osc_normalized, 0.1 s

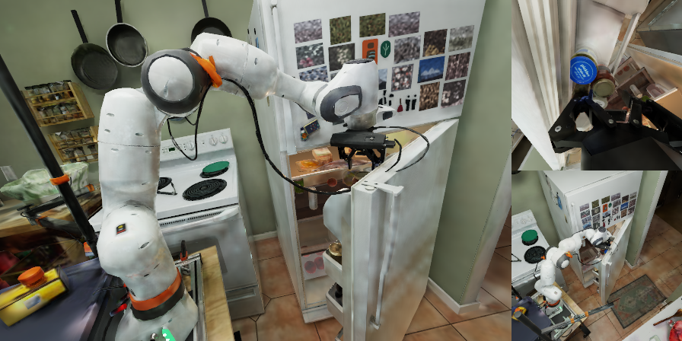R 706 46 138, 21 14 -97, -51 86 2, 70. Camera 200 -450 439, 23 90 -36, 94 -31 -16

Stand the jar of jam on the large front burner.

[0.002, 0.000, -0.020, 0.000, 0.000, 0.000, -0.60]
